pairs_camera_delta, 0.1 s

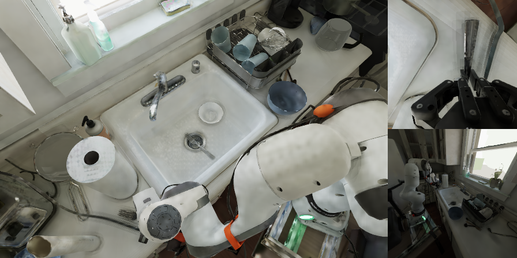R -163 322 739, -30 36 88, -27 85 -45, 11. Camera 835, 1 -46 -89

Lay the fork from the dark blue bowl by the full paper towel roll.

position x=-8 y=+6 z=+10 rotation rx=+0.6 ry=-0.1 rz=+0.3 grip=-11
